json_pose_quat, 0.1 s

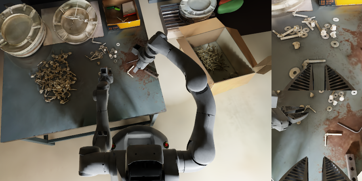R 585 18 218, 4 30 -95, 77 -62 -16, 32. L 651 240 51, 71 4 -71, 5 -100 0, 25. Camera 4 30 1389, 34 0 -94, -2 -100 0
{"right": {"position": [0.585, 0.018, 0.218], "rotation": [0.127, -0.895, -0.419, -0.084], "gripper": 0.032}, "left": {"position": [0.651, 0.240, 0.051], "rotation": [0.010, -0.924, -0.023, -0.382], "gripper": 0.025}}

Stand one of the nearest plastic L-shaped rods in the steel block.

{"right": {"position": [0.585, 0.017, 0.218], "gripper": 0.034}, "left": {"position": [0.642, 0.250, 0.050], "rotation": [0.017, -0.923, -0.039, -0.382], "gripper": 0.024}}
